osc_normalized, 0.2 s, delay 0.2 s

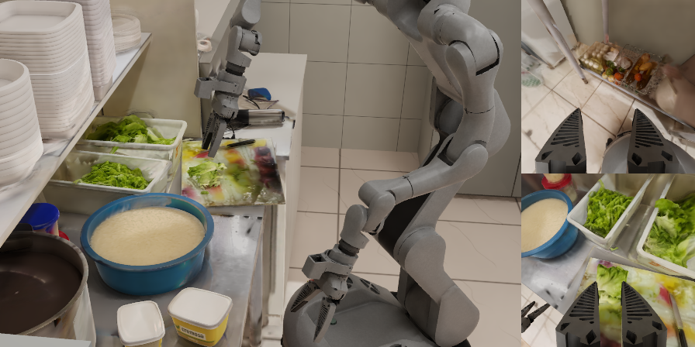R 526 -237 128, 38 8 -92, -4 -99 -10, 54. L 436 241 -191, 48 2 -88, 2 -100 -1, 119. Base. Camera 1091 1435 1101, -34 -78 -52, -92 40 0

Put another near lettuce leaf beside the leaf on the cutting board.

[-0.002, 0.000, 0.005, -0.001, 0.004, 0.001, 0.08, 0.000, 0.000, 0.000, 0.000, 0.000, 0.000, -0.98, 0.000, 0.000, 0.000]
